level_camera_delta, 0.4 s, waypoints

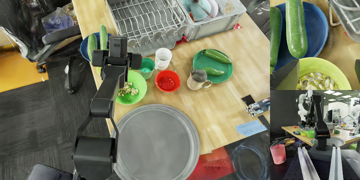R -77 625 447, -13 64 76, 98 18 2, 51. Camera 743, 0 91 42, 100 0 0

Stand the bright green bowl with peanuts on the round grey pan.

R596492361471518520502
